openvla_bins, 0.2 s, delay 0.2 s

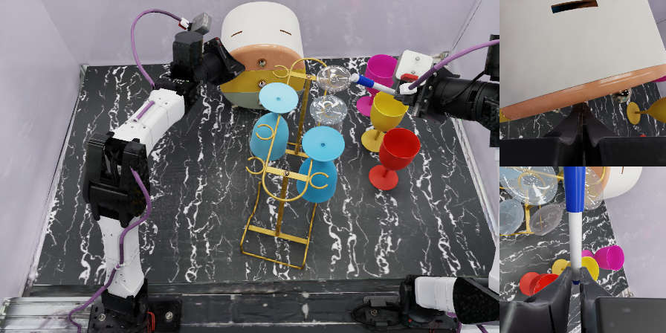R 261 -126 705, -64 -27 72, 28 -95 -10, 9. L -25 -251 1013, 53 -51 67, 73 -13 -67, 0. Camera 951, -3 -51 -86

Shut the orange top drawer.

128 128 128 128 128 128 0 129 131 121 131 141 119 112
